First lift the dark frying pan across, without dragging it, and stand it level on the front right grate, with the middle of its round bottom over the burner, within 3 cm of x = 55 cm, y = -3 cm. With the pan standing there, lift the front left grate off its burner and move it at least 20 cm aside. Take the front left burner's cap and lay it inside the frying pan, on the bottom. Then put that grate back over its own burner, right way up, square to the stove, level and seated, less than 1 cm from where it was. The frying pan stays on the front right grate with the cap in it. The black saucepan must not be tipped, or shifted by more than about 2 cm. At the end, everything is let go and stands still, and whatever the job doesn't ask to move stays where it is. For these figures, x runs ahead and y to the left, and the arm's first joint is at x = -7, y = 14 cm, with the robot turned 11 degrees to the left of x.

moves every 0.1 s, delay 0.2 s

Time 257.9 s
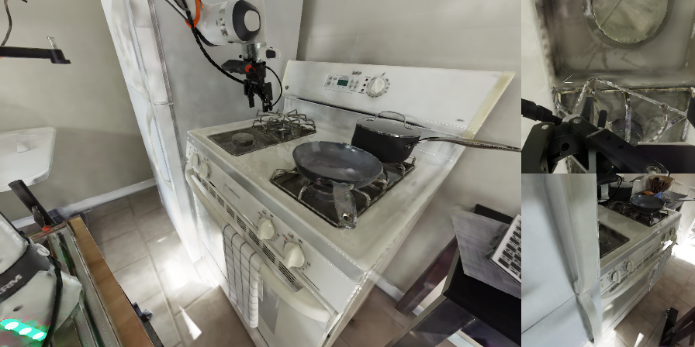C532 R500549443510599507442501581088e428462339

R472512477496497505500
R474517478497497505500
R477516482498497504500
R482513486499497503500
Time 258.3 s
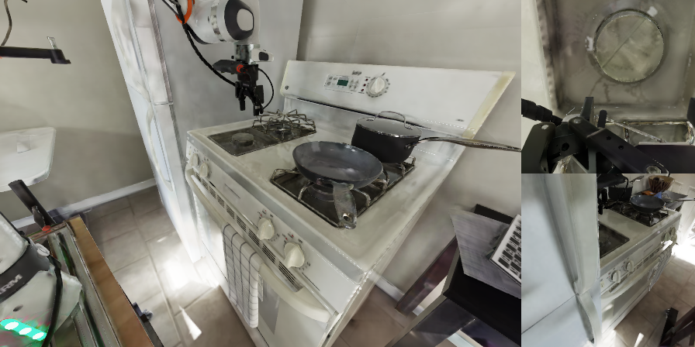C532 R490552435503600501440501580088e425458335

R487510491500498502500
R491508495
R494507498
R495507499
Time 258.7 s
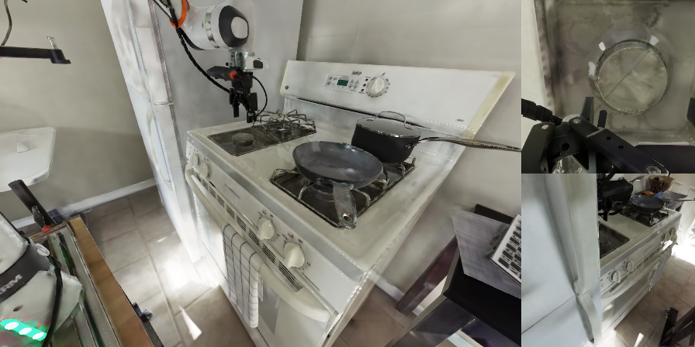C532 R484557430500600498440501580088e423456333

R495506500
R495506500
R496505501
R497502501
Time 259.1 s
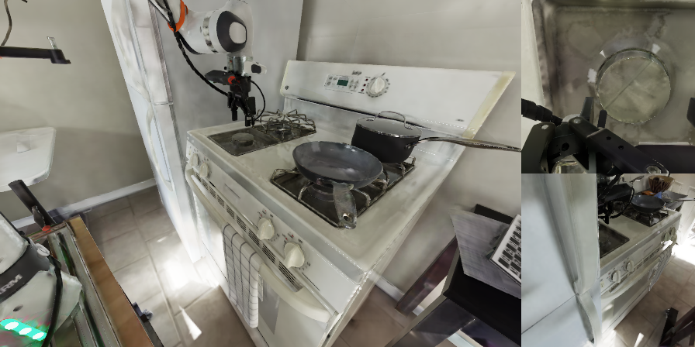C532 R483560429500600498440501580088e423455333

R498500502
R499498503
R499497504
R500497504
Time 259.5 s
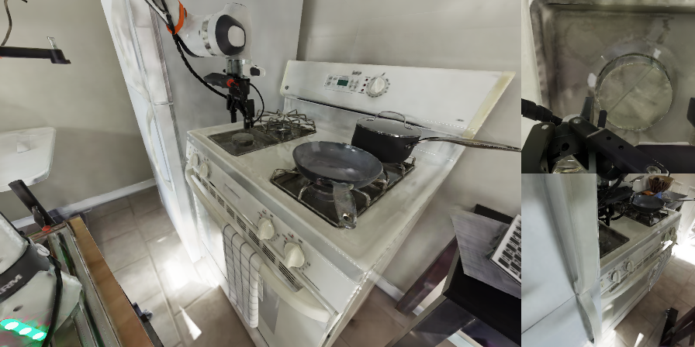C532 R482562428500600498440501580088e423455332

R500497503
R500498502
hold
hold
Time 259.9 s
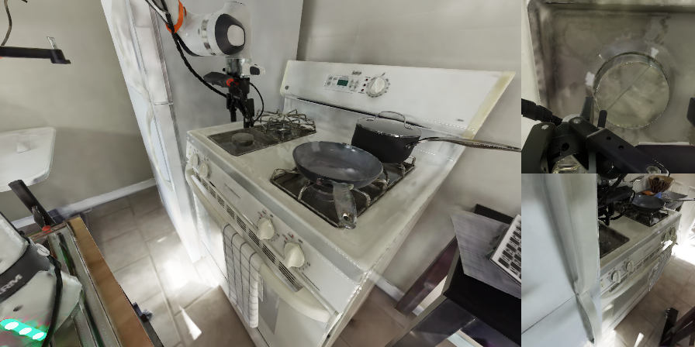C532 R482561429500600499439500580088e422455332

hold
hold
R498511498
R495521495
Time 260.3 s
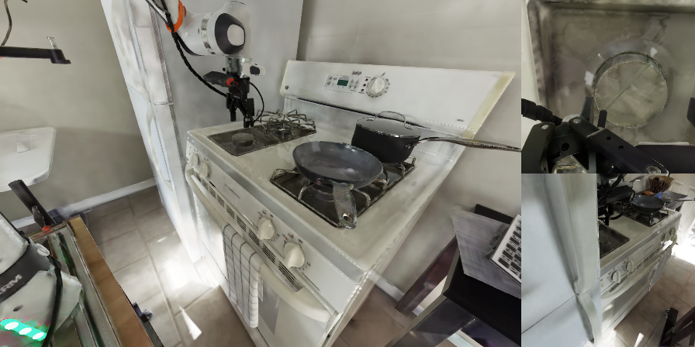C532 R482561429500600500439500579088e422455332

R493530493
R493535493
R495534496
R498532499
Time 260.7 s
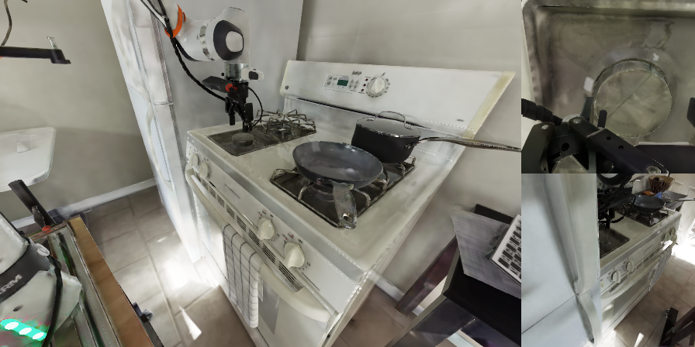C532 R480565428500600500439500579088e422455332

R500523501
R501514502
R502508503
R502504503
